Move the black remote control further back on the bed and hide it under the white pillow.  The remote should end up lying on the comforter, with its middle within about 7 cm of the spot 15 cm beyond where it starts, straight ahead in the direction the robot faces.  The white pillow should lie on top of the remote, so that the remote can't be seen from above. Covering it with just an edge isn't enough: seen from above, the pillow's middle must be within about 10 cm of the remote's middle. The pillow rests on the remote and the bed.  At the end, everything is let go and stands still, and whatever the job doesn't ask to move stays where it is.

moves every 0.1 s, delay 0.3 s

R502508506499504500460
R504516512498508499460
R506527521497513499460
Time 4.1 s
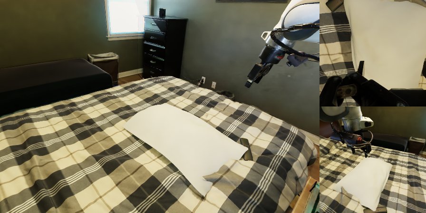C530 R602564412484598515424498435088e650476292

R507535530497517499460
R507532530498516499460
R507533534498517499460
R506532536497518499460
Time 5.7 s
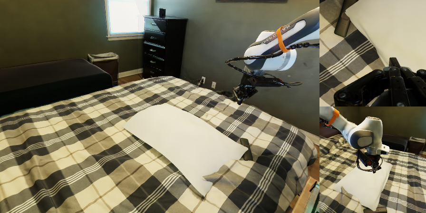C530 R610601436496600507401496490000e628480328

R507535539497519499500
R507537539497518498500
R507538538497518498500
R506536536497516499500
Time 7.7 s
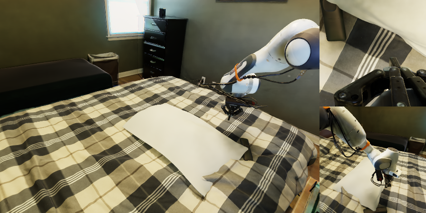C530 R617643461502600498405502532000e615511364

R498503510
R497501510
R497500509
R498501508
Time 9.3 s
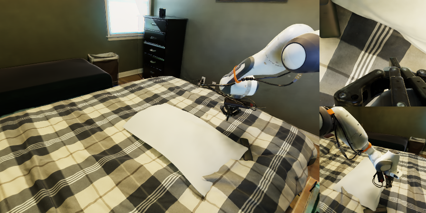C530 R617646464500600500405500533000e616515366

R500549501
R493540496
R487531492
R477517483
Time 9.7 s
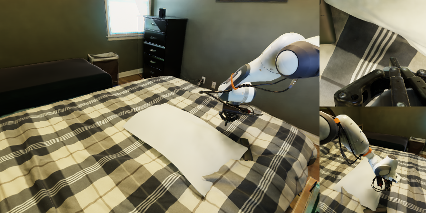C530 R617659463500600500406500533000e615521369

R471507476
R467500469
R465497462
R462494455
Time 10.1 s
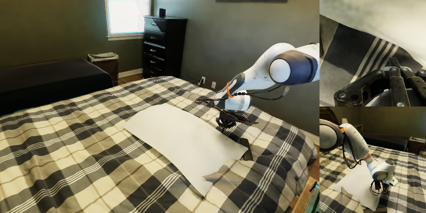C530 R612668460499600500405499532000e613526371

R461492451
R461490450
R462489449
R463489450
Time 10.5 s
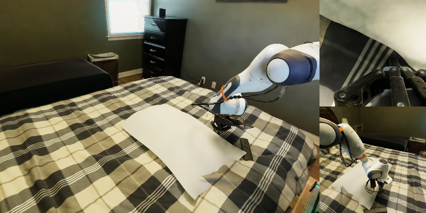C530 R602670453500600501405499531000e608524368

R464489450
R464489450
R467490452
R476490461
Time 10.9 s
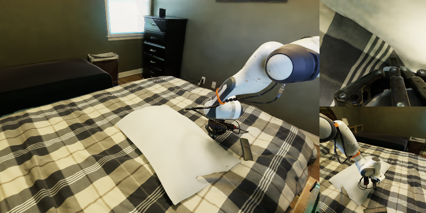C530 R591669443500600501405500531000e602520363

R480490465
R483490469
R485490471
R486491473
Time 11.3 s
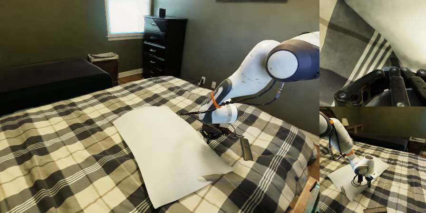C530 R582669434500600500405500530000e598518359

R488491476
R490491478
R491491480
R492491480
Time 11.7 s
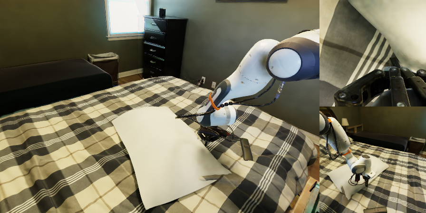C530 R578669429500600500405500531000e596516357

R491492480
R491492479
R491492480
R493492482
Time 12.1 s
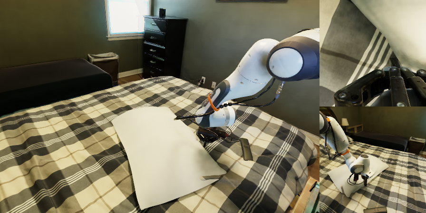C530 R576669427500600500405500531000e595516356

R495492485
R497492486
R498492487
R498492487
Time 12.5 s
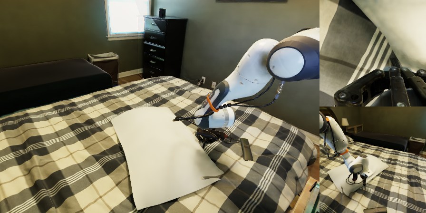C530 R574669426500600500405500531000e594515355

R498492487
R498492488
R499493491
R501495496
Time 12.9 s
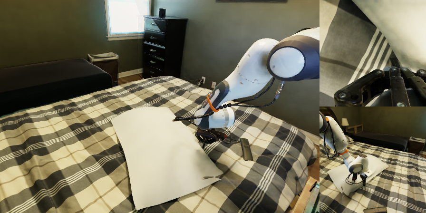C530 R574668425500600500405500532000e594515354

R502498500
R503500502
R502502503
R502502503
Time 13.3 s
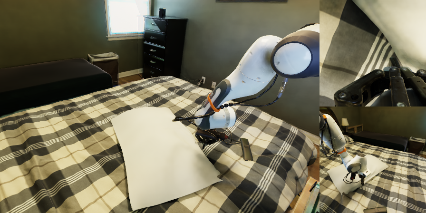C530 R573666422500600500406500533000e594513353

R502502504
R502502503
R502502503
R501502503
R500503502
R500503502
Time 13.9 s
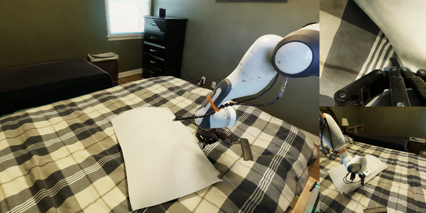C530 R574666422500600500406500533000e594512353

R500503502
R505495506
R510488510
R518473513
R524459513
R533449508498498500540
R541444500497498501540
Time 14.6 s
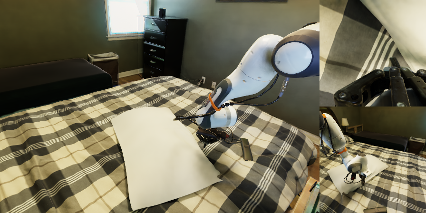C530 R576665425501600501406500534000e595511352

R547452491496498501540
R550463485496497501540
R548473482496497501540
R548482482496497501540
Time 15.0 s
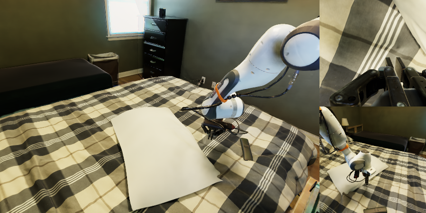C530 R586653431501600503406500535022e600505350

R547487483496497501540
R549490484497497501539
R536491487497498501529
R536491488498498502520
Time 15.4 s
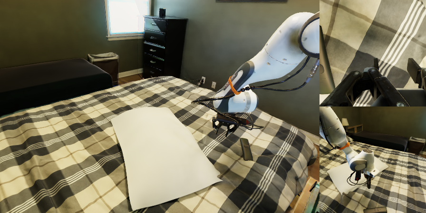C530 R600648429502600502406501534059e607499349

R537490488499497502511
R543490488499497502500
R535490490
R534490491
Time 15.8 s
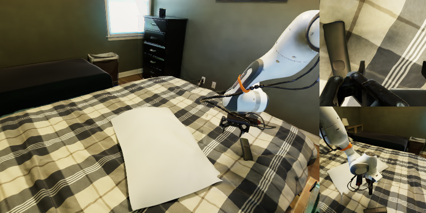C530 R612647427502600500406502534088e612497349

R531490491
R529491491
R527492492
R520492493
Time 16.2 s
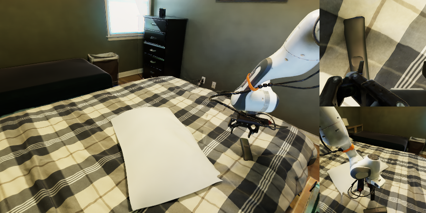C530 R624646426502600499406502534088e616496350

R516492493
R513493493
R511493494
R511493494
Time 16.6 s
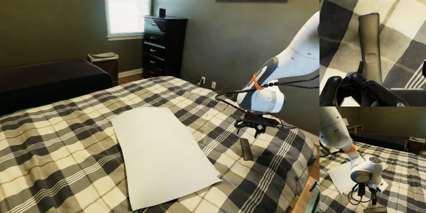C530 R631646425502600499406502534088e619495350

R511493494
R511493494
R511493494
R508493495
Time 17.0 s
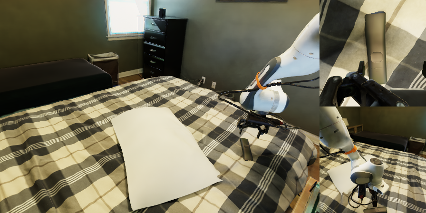C530 R634646425502600499406502534088e621494350

R504493495
R502493495
R500493495
R500493495
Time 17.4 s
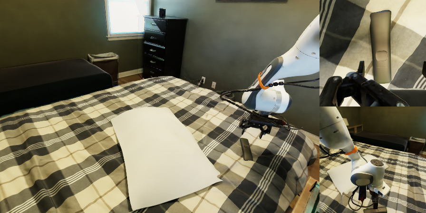C530 R637646425502600499406502534088e622494350

R500494495
R500494496
R500496497
R499498498
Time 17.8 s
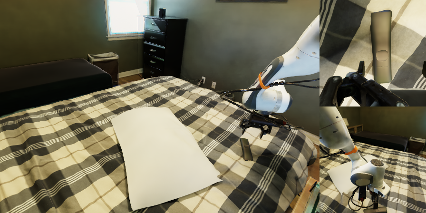C530 R637645424501600499406502533088e622494350

R498500499
R498501500
R498502501
R499502501
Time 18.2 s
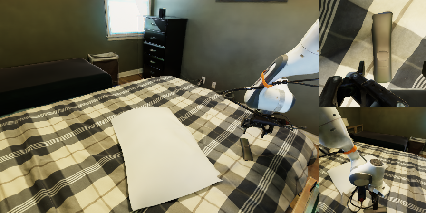C530 R637644423500600500405500532088e623492348

R500502501
R501502501
R501501501
R501501501
